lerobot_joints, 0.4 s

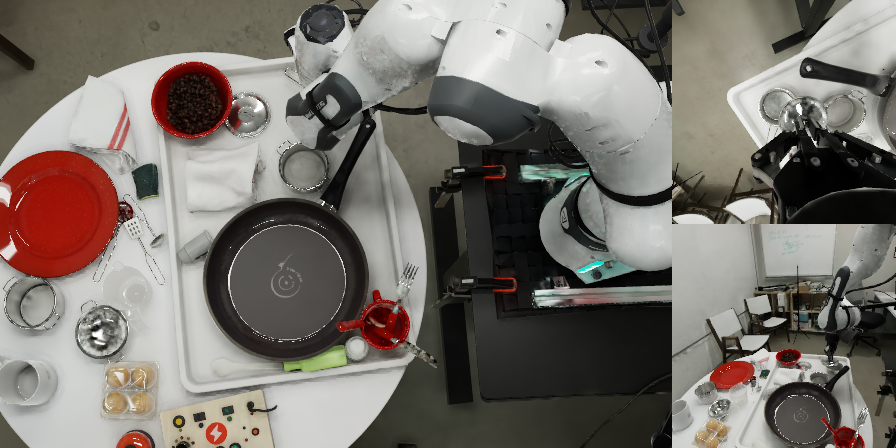R joints -20 38 -11 -128 26 165 -32, 424 -293 109, 1 0 -100, 37 93 0, 16. Camera 444 244 1497, -2 -22 -98, -100 8 0
{"j1.pos": -20.5, "j2.pos": 37.9, "j3.pos": -10.7, "j4.pos": -128.5, "j5.pos": 25.8, "j6.pos": 165.2, "j7.pos": -31.6, "grip.pos": 18}

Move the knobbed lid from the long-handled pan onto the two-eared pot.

{"j1.pos": -20.6, "j2.pos": 37.6, "j3.pos": -10.7, "j4.pos": -128.8, "j5.pos": 24.9, "j6.pos": 165.0, "j7.pos": -31.1, "grip.pos": 0}
